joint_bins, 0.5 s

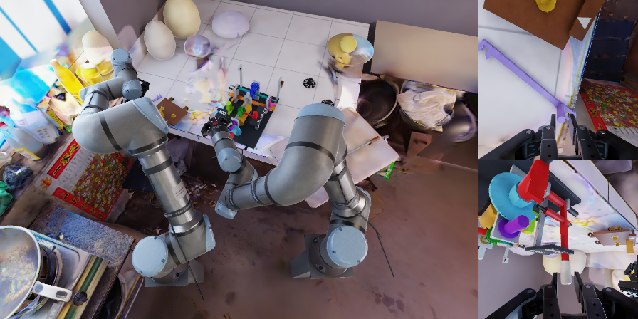R joints -24 -120 -120 27 44 -162, 551 117 175, 89 23 -39, -30 95 -12, 27. L joints -67 -133 -74 -54 102 128, 751 543 67, 7 25 -96, -97 24 0, 22. Camera -122 18 1068, 47 0 -89, -4 -100 -2

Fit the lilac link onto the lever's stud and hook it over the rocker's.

128 128 128 128 128 128 79 128 126 131 125 129 123 61
